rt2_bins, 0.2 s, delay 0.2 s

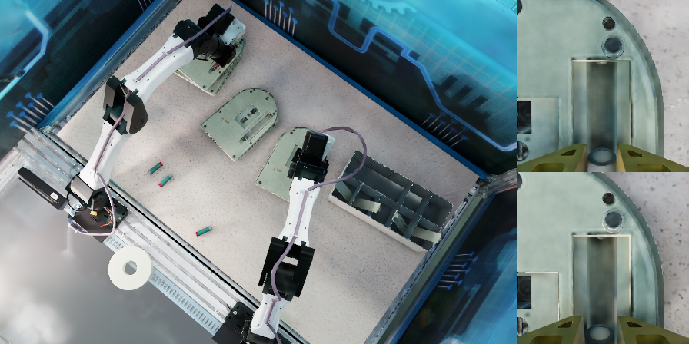R 474 -131 50, 40 7 -91, 19 -98 1, 13. L 579 274 86, 40 -2 -91, -6 -100 0, 13. Camera 138 -195 1281, 17 13 -98, 62 -79 0

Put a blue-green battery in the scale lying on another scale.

0 128 128 128 128 128 128 255 128 127 128 128 128 127 186
